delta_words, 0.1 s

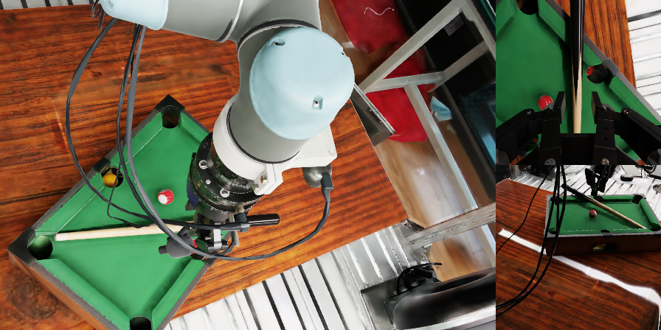R 187 636 223, 8 100 2, 19 0 -98, 36. Camera 762, 35 83 42, 92 -39 0

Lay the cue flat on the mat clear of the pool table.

R down 29 tipaway 0 close 1
